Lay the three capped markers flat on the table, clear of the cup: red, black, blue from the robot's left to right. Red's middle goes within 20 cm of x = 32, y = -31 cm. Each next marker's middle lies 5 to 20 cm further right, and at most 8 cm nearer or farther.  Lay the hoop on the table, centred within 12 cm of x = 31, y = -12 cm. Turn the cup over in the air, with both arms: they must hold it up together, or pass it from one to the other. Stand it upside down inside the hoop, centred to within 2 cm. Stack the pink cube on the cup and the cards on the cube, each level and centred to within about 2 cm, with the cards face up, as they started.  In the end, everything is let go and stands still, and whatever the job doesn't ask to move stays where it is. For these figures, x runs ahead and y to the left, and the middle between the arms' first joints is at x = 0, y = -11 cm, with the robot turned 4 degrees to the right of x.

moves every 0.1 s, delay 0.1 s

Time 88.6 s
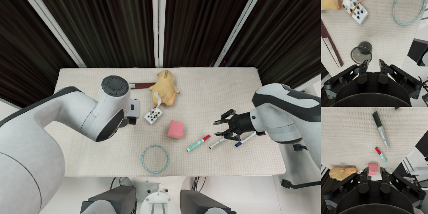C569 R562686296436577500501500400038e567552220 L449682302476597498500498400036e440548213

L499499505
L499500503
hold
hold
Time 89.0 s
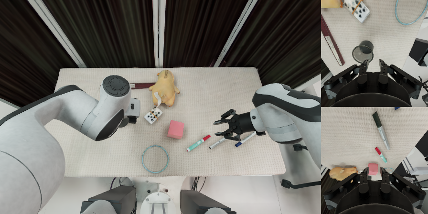C569 R562686296436577500501500400038e567552220 L448682303475597499501500400036e440549213

hold
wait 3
L502505502
L503510503
L503518505
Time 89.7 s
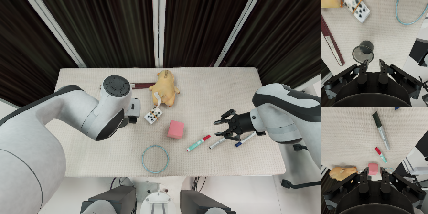C569 R562686296436577500501500400038e567552220 L449683304474597500501500400036e440549215

L503524505
L500529504
L497532503
L496529502
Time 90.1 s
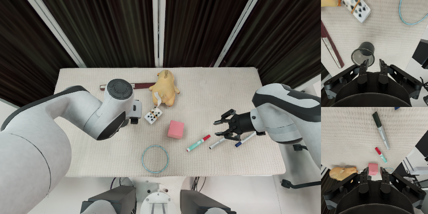C569 R562686296436577500501500400038e567552220 L449689304474597500501500400036e440550221

L495525502
L496517502
L497511503
L497505503
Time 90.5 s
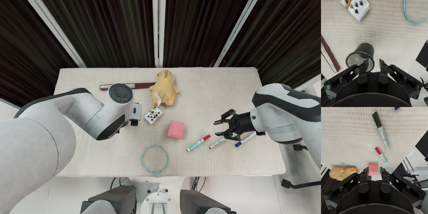C569 R563686296436577500501500400038e567552221 L448696304475597499501499400036e439551227

L497502502
L497500502
L497500501
L497500501500499500464
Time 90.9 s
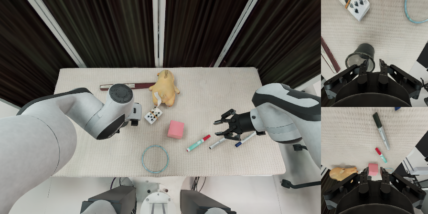C569 R563686296436577499501500400038e567552221 L448696305475597499501499400036e439552228

L497500501500499500464
L498500501500500500468
L499500500500500500477
L501500500500500500487
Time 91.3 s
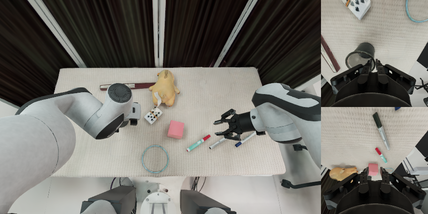C569 R563686296436577499501500400038e567552221 L447696305475597499502500400010e439552228

L502500499500501500494
L502500499500501500494
L502500499500501500494
hold
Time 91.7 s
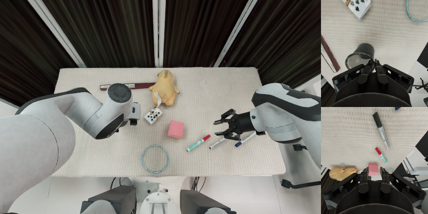C569 R563686296436577499501500400038e567552221 L447696305475597499501500400007e439552228

hold
hold
hold
L500490499
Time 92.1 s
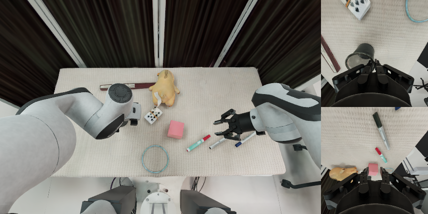C569 R563686296436577499501500400038e567552221 L448696305475597499501500400007e439551228

L500480499
L500470499
L499461499
L498461497
L498464496
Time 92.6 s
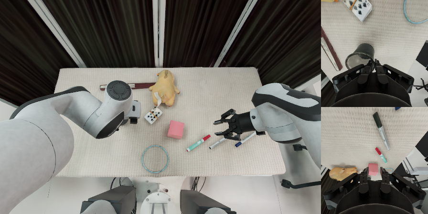C569 R563686296436577499501500400038e567552221 L448690306475597500501501400007e439550224

L498474494
L499483494
L499490493
L499493492
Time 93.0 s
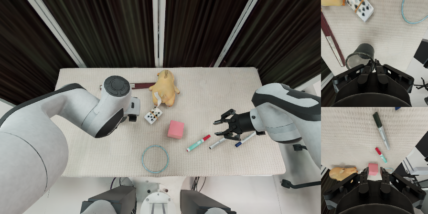C569 R562686296436577499501500400038e567552221 L448685307475597502501502400007e440549219

L499494492
L499494493
L499494494
L500494496
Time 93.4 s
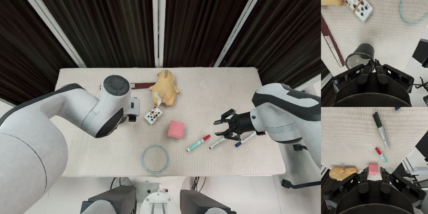C569 R563686296436577499501500400038e567552221 L447685306475597499501500400007e440549218

L500496497
L501498498
hold
L500502499
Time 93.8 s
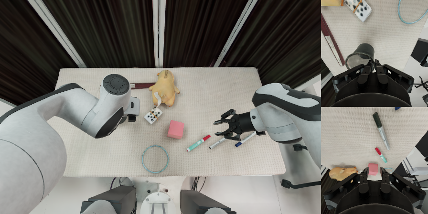C569 R563686296436577499501500400038e567552221 L448683305475597500501500400007e440549216

L499502500
L499502501
L499501501
L499501502
L499501502
L499501502
L499501502
R489493503500500499540 L502500501500499495494
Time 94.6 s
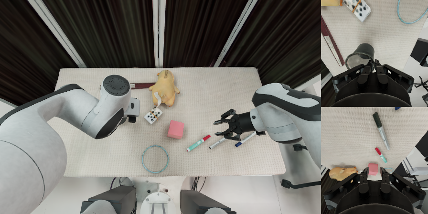C569 R563686296436577499501500400038e566552221 L448684305474597499501499400007e440549216

R477487505500500498540 L505500501500499490494
R465480508500500496540 L507499501501500486494
R458476510500501495535 L506498501502501484494
R456474509500502493525 L506496499502501483494
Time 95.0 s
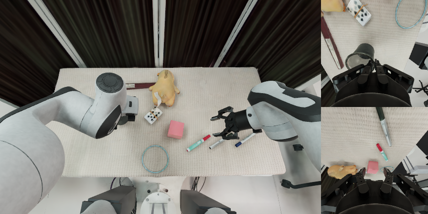C569 R555683298436577498503500400068e565551218 L450684305486599498502498400007e439549216

R457475507500502493516 L507496498502501483494
R459476504500502492507 L509495498502501483494
R461477503500503492500 L511495497503501483494
R472483500500503493500 L510496498503501487494
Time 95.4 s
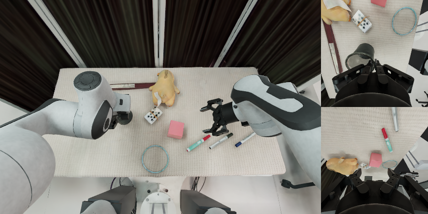C569 R541675303439579498503500400085e563550212 L452683305504600498503498400007e438548214

R473484500500502492500 L510496498503502487494
R472483500500502492500 L510496498502502486494
R468481502500502491500 L511496498502501484494
R474484502500502492500 L508497498502501487494
